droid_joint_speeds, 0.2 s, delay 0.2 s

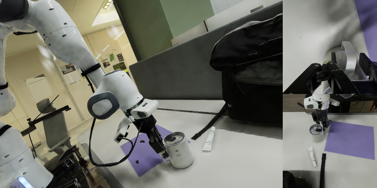R joints -25 33 0 -142 14 184 -4, 432 -231 66, 14 -9 -99, 57 82 1, 46. Camera 179 -702 403, 47 86 -19, 77 -51 -39

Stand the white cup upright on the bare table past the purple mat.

[0.00, 0.00, 0.00, 0.00, 0.00, 0.00, 0.00, 1.00]
